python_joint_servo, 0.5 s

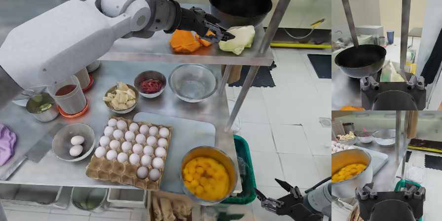R joints -152 48 114 121 66 -21 -46, 298 -445 146, 76 34 -56, 38 -92 -3, 89. L joints 98 86 -82 -62 -137 27 24, 596 -255 534, 39 -83 -40, -91 -42 -1, 77. Camera 58 -122 882, 58 4 -81, 6 -100 0
right.servo_j([-2.653, 0.835, 1.984, 2.114, 1.151, -0.372, -0.811])
right.gripper.move(0.089)
left.servo_j([1.717, 1.503, -1.437, -1.077, -2.397, 0.465, 0.419])
left.gripper.move(0.077)

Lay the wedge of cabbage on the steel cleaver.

left.servo_j([1.761, 1.527, -1.440, -1.047, -2.390, 0.447, 0.418])
left.gripper.move(0.078)
